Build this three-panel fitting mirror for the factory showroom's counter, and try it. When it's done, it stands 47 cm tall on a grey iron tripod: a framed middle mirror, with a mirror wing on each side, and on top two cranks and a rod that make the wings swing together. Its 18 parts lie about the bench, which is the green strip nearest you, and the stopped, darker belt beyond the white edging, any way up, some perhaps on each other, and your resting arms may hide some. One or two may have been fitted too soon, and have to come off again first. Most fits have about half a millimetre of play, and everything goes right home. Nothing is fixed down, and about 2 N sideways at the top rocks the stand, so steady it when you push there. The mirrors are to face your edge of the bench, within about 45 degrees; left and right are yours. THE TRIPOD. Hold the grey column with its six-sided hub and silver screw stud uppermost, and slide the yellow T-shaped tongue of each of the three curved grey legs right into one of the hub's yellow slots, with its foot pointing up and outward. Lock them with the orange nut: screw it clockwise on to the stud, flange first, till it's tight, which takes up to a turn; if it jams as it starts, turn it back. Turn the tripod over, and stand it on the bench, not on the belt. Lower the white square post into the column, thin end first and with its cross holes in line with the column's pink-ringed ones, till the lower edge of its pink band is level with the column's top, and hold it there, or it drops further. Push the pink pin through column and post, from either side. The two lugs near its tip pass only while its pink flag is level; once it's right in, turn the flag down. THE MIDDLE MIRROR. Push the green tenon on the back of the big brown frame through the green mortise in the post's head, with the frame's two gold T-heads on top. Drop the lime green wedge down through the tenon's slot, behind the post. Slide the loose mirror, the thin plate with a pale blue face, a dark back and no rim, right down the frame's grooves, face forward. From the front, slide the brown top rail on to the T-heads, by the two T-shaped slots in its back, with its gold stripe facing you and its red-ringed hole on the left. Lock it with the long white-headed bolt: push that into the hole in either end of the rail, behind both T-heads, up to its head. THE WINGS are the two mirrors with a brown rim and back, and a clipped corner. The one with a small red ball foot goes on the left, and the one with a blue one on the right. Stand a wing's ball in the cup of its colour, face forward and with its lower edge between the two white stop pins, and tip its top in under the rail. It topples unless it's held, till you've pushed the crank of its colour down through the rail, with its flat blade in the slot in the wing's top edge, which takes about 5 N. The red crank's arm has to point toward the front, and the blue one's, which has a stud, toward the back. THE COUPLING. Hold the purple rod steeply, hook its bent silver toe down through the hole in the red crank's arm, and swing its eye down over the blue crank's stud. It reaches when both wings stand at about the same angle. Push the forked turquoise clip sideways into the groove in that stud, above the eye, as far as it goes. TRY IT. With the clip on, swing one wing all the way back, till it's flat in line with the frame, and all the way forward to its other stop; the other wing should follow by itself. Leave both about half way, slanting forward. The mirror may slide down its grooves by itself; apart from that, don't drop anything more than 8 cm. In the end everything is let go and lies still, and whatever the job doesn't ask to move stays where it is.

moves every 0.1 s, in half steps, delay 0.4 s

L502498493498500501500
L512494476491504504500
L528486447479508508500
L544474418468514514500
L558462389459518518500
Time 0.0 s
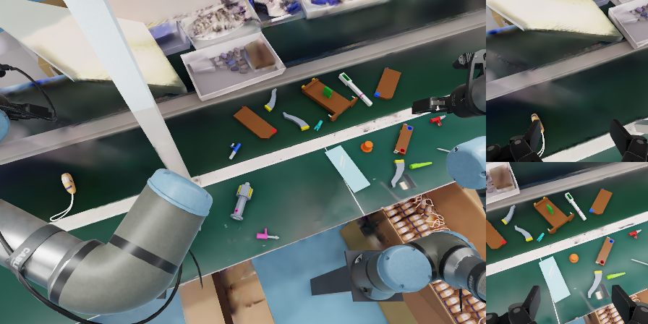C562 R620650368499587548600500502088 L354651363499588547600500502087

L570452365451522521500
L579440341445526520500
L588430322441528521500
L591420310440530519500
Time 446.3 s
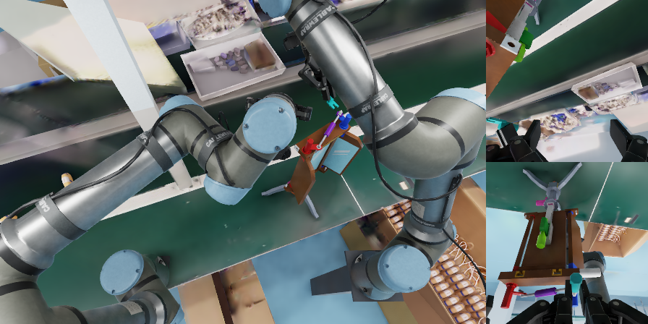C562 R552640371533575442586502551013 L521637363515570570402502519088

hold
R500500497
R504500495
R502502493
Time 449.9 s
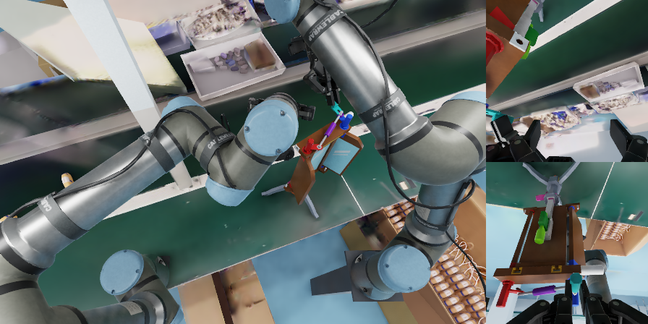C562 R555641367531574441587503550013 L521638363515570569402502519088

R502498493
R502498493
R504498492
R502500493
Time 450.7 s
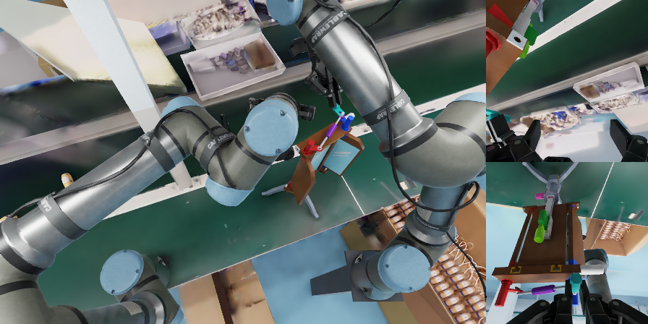C562 R556641366531574441587503550013 L521638363515570569402502519088

hold
hold
R500498500
R498498501
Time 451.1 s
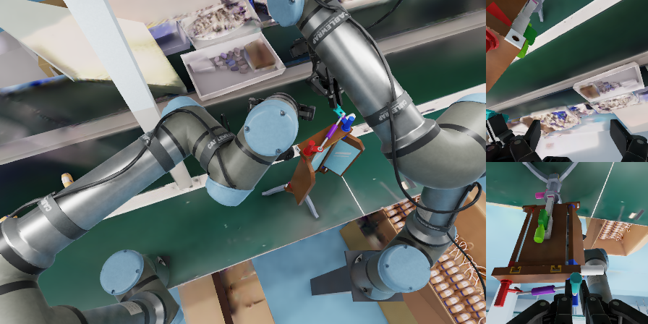C562 R556641365531574441587503550013 L521638363515570569402502519088

R498498504
R496500505
R496500505
R498500504
R498498504
hold
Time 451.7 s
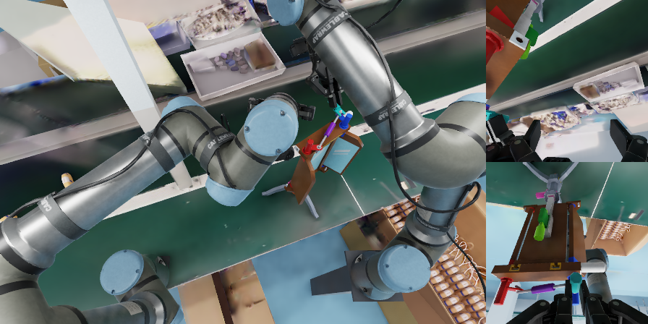C562 R556641366531574441587503550013 L521638363515570569402502519088

hold
hold
hold
hold
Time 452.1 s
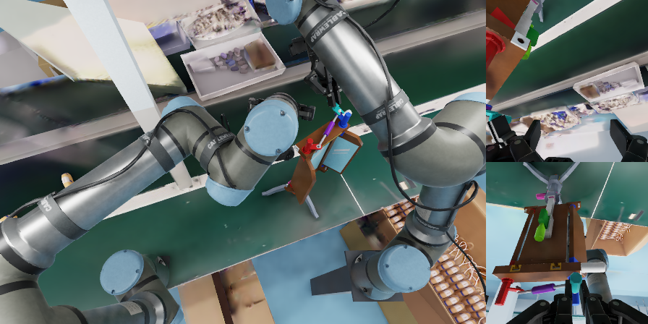C562 R555641366531574441587503550013 L521638363515570569402502519088

R502500499
R503502498
R504502495
R504500495
R502498493
R502500493
R502500493
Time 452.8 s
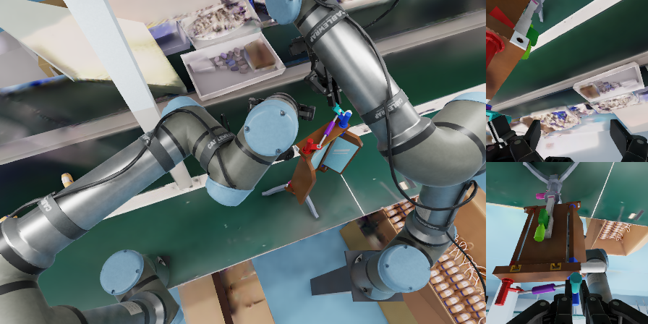C562 R555641366531574441587503550013 L521638363515570569402502519088

R502500496
hold
hold
hold
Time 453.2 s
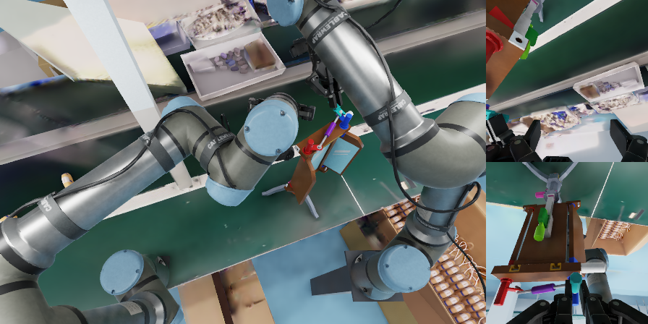C562 R556641365531574441587503550013 L521638363515570569402502519088

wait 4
R499500498500500503514
R500500500500500503514
R500500500498500501514
R501500502500500500506
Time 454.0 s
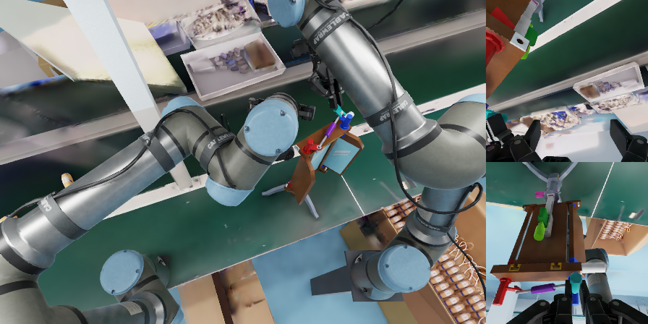C562 R556641365531574441587503550013 L521638363515570569402502519088

hold
hold
hold
hold
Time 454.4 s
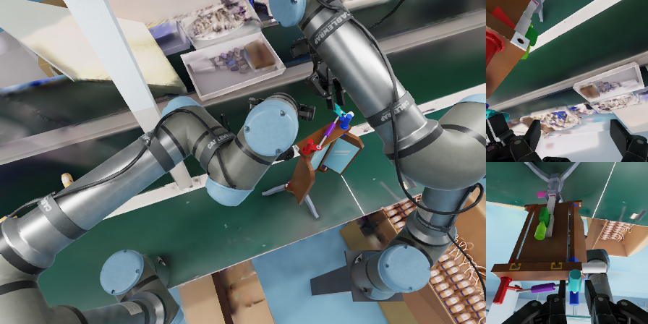C562 R556641365531574441587504550027 L521638363515570569402502519088

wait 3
R498490507
R493482515
R490476520
R489482518
R491484514499500498540
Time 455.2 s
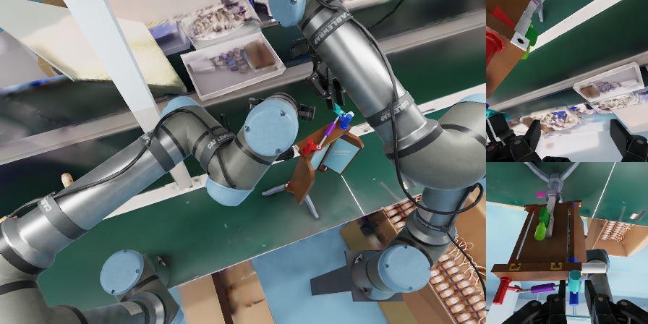C562 R556641365530575441586505550027 L521638363515570569402502519088

R494488512499500498540
R496494508499500498540
R498500504500500500540
R498502501500500500534
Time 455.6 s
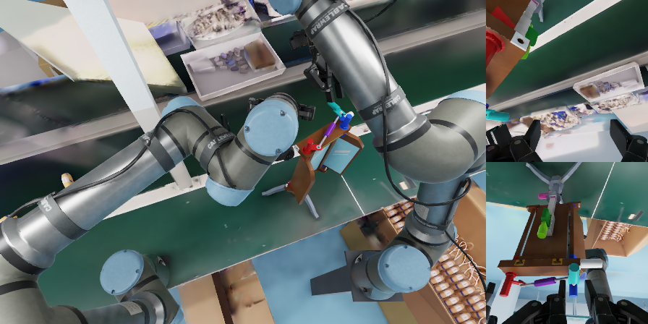C562 R554637368530575441586505550027 L521638363515570569402502519088

R498502501500500500521
R500500500500500500508
hold
hold
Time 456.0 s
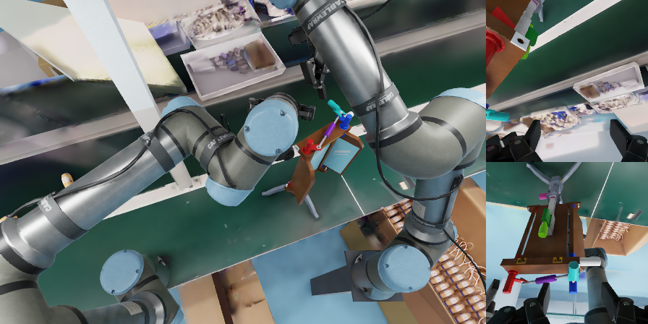C562 R554636369531575441586504550080 L521638363515570569402502519088

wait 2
R509500506498504501500
R520498510496508501500
R528496514492512503500
R528496514492512503500
R527496513492512503500
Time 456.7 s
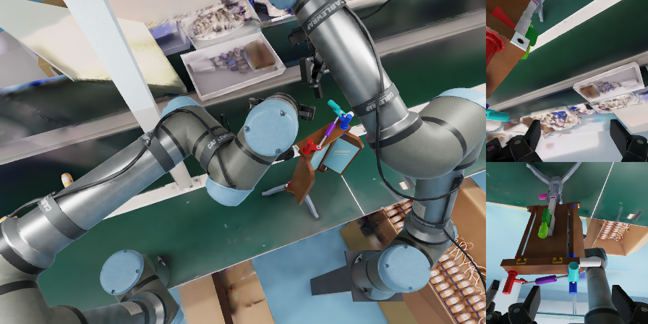C562 R554636369530575441587504550088 L521638363515570569402502519088

R524496512494510502500
R523496511494508502500
R513498508496506501500
R512500506496506501500
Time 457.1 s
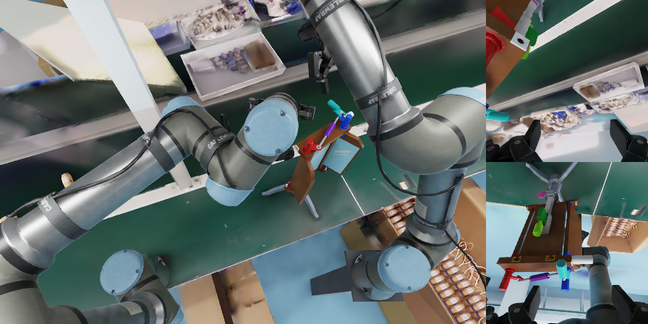C562 R560635371525573436590508543088 L521638363515570569402502519088

R510500507496506501500
R516498508497506502500
R513498508497506502500
R512498506
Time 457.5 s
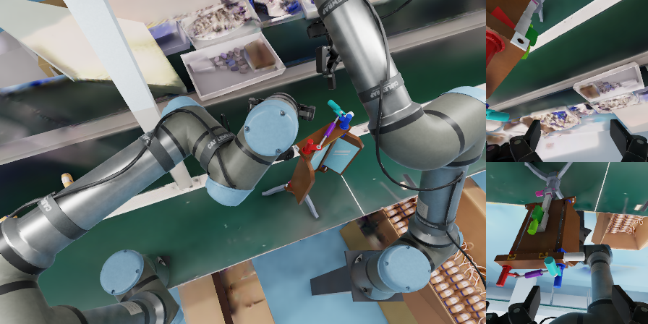C562 R563634373521571433592510539088 L521638363515570569402502519088

R512498506497504500500
R511498505497504500500
R509500506
R508500504497504502500
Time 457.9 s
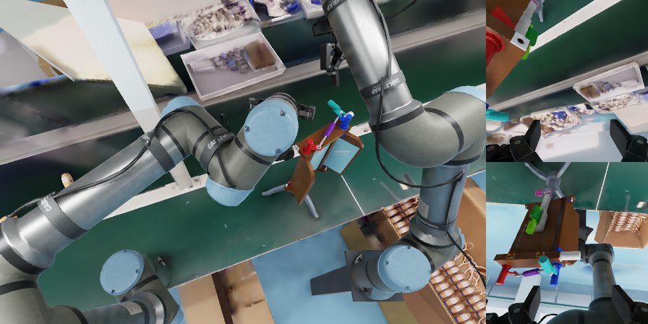C562 R565634374518570431593512536088 L521638363515570569402502519088

R506500505
R507500502496504501500
R505500504
R505500504
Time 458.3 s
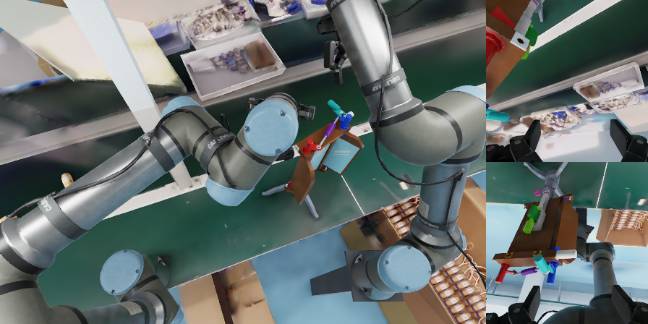C562 R567634375517569430593512534088 L521638363515570569402502519088

R505500504500502500500
R505500504
R504500502498504501500
R504498502
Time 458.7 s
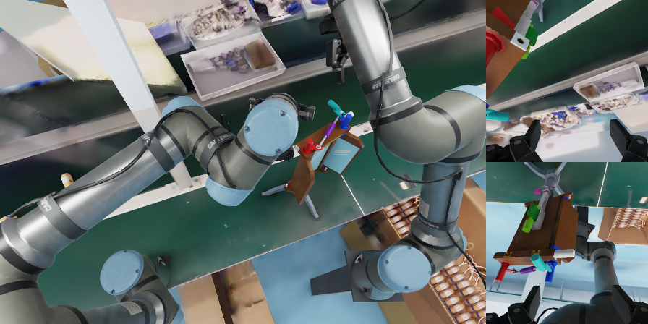C562 R568633376515568428594513532088 L521638363515570569402502519088

R504500502
R505500504
R505500504497502500500
R505500504
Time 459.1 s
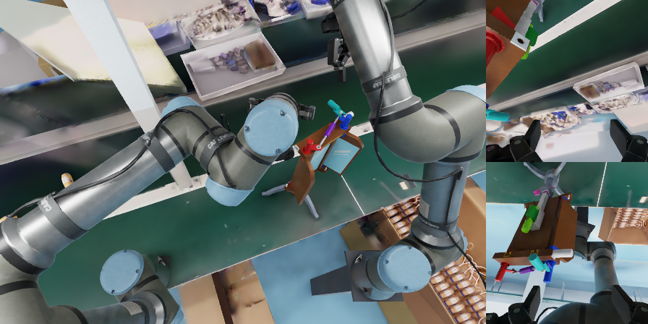C562 R569633376513568428594514530088 L521638363515570569402502519088

R504500502
R504500502498502501500
hold
hold
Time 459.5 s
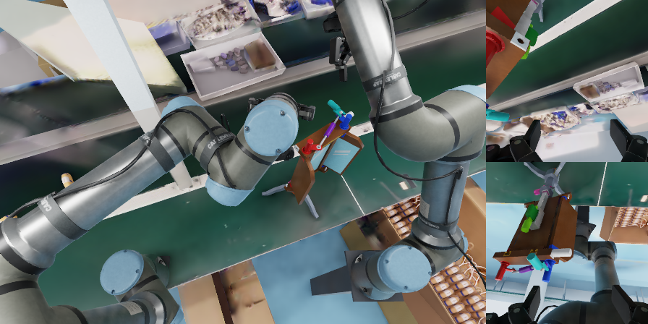C562 R570633377513567427595514529088 L521638363515570569402502519088

hold
hold
L511496487500500497500
L536488454500498493500
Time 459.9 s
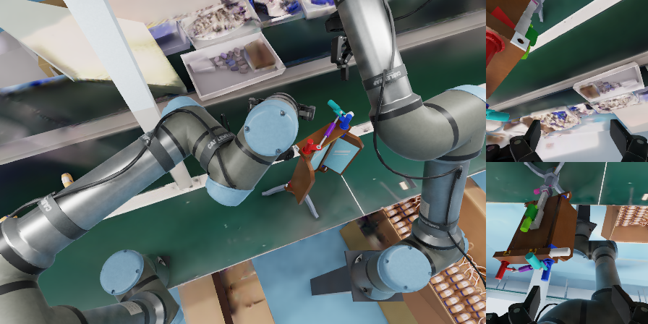C562 R571633377512567426595514528088 L521638363515570569402502519088

L568476406502496486500
L593464363503496480500
L601456333506496474500
L596450319503496470500
L578452322503498470500
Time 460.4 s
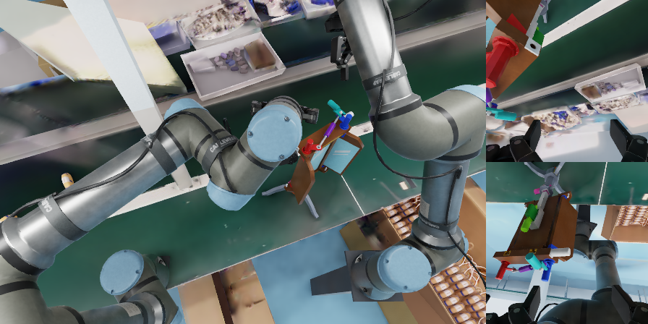C562 R571633377512566426595514528088 L526636356517570570402506518088

L558458349502498476500
L533474399503500483500
L516486454501500492500
L503496488
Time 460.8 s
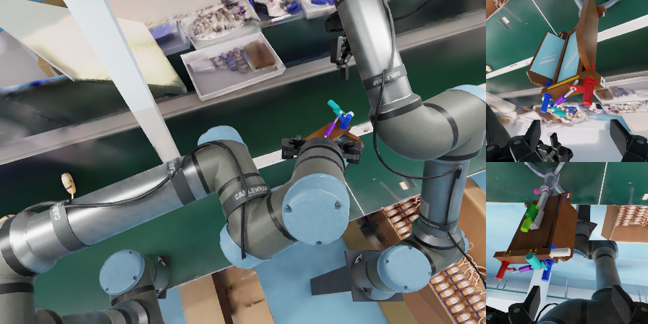C562 R571633377512566426595514528088 L543628325527564572404522516088

hold
hold
hold
hold
